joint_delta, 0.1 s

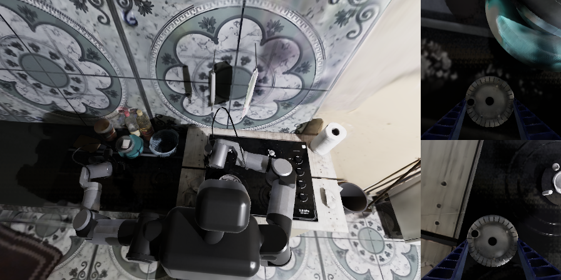R joints -89 -34 68 -94 -68 83 -25, 427 5 132, 33 9 -94, 27 -96 0, 64. L joints -5 67 4 -74 69 55 93, 394 586 30, 49 9 -87, 19 -98 1, 64. Camera -98 5 1267, 51 3 -86, 8 -100 1

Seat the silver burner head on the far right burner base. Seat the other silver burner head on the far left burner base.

R463471464492454545507486 L544551550428548539511486
